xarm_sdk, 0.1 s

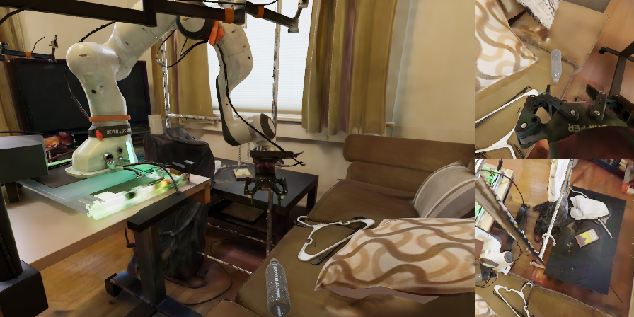R 227 -481 192, -59 -35 -73, -52 85 1, 89. Camera -520 -850 596, 81 52 -27, 54 -84 0
arm.set_servo_cartesian([227.2, -481.0, 192.0, 179.1, -43.2, -148.1])
arm.set_gripper_position(850)

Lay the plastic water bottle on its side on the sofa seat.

arm.set_servo_cartesian([227.7, -481.3, 192.7, 179.6, -43.6, -149.4])
arm.set_gripper_position(847)
